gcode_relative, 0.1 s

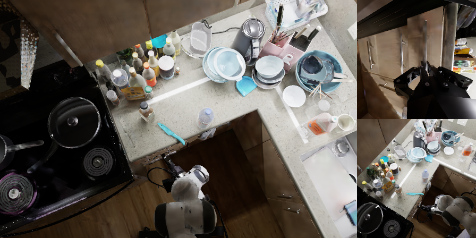R 594 70 -84, 75 52 -42, 41 14 90, 13. Camera 444 6 1464, 23 -2 -97, -7 -100 1

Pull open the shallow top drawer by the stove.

G91 G1 X-11.8 Y-4.1 Z0.1 A-0.7 B2.0 C0.0 S0.0
